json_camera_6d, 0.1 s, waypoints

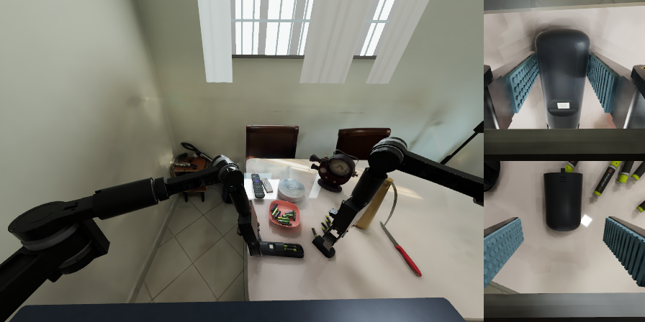R 330 285 563, -1 83 56, 84 -29 45, 75. L 63 325 596, 26 81 53, 6 -56 83, 46. Base. Camera 623, 1 -82 -57
{"right": {"position": [0.330, 0.285, 0.563], "rotation": [-0.538, -0.478, 0.694, 0.843, -0.294, 0.450], "gripper": 0.075}, "left": {"position": [0.063, 0.325, 0.596], "rotation": [-0.965, 0.181, 0.191, 0.060, -0.558, 0.828], "gripper": 0.046}, "base": [0.000, 0.000, 0.000]}

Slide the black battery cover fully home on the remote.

{"right": {"position": [0.330, 0.331, 0.596], "rotation": [-0.539, -0.479, 0.693, 0.842, -0.295, 0.452], "gripper": 0.076}, "left": {"position": [0.062, 0.323, 0.598], "rotation": [-0.967, 0.179, 0.183, 0.051, -0.567, 0.822], "gripper": 0.030}, "base": [0.000, 0.000, 0.000]}
